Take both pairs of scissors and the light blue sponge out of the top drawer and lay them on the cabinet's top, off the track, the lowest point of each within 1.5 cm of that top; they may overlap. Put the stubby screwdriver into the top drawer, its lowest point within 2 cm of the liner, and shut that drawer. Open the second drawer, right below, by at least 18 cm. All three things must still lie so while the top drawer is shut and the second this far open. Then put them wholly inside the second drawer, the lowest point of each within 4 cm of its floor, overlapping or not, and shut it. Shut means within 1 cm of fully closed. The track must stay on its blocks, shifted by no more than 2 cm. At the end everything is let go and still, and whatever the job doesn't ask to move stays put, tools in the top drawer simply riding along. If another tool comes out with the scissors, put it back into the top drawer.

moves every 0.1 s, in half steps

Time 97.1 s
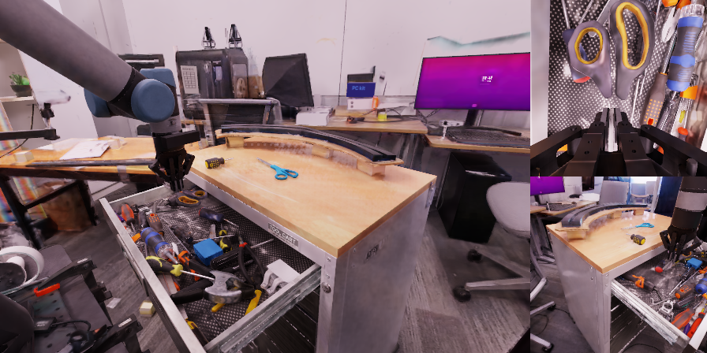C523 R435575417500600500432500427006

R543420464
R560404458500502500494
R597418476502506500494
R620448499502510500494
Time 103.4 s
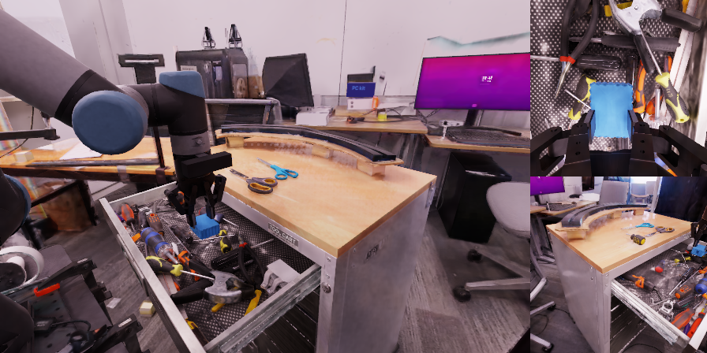C523 R461578377499600500422499437033

R515454483
R537418473
R551400468
R584412487
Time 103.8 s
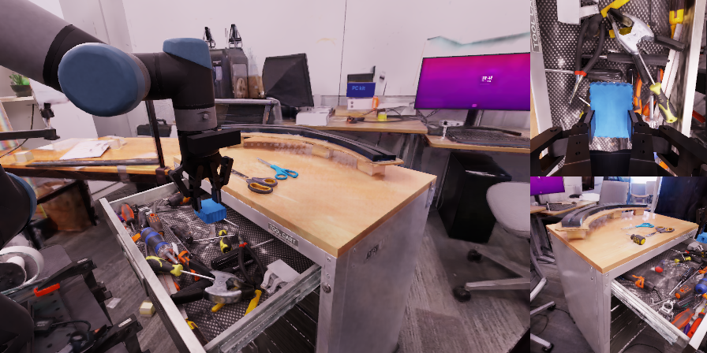C523 R468564373500600500422500437033

R606442510
R632480537500498500490
R640498546
R640510552500496500490
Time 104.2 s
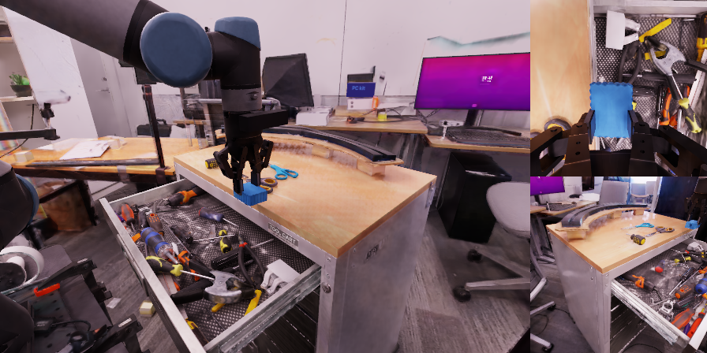C523 R491559379500600500423500436033

R636510551
R602514540
R569522527
R529530513
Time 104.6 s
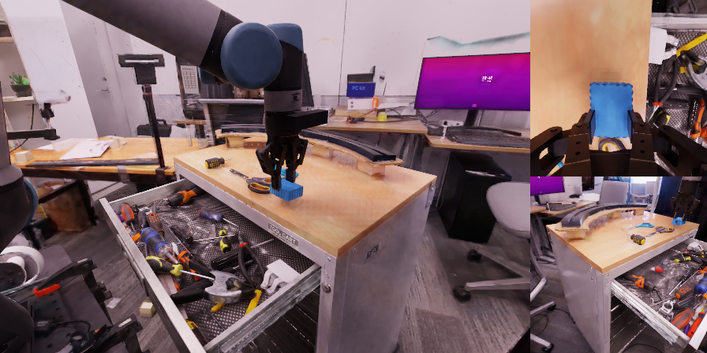C523 R508561385500600500423500436033

R512534506
R498526500500500502525
R498516500500500502525
R498508500500500502525
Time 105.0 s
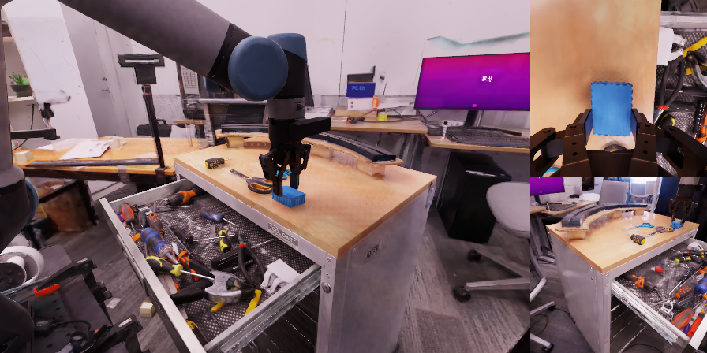C523 R509564386500600500423500436048

R500506500500500500516
R498506500
R498506500
R498506500
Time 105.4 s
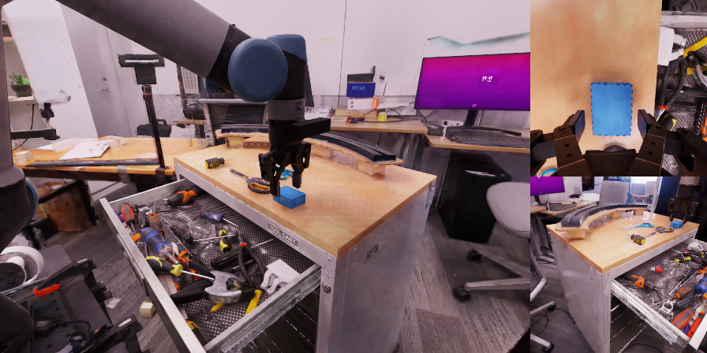C523 R509565386500600500423500436058

hold
hold
R498480502
R496460504500502500500
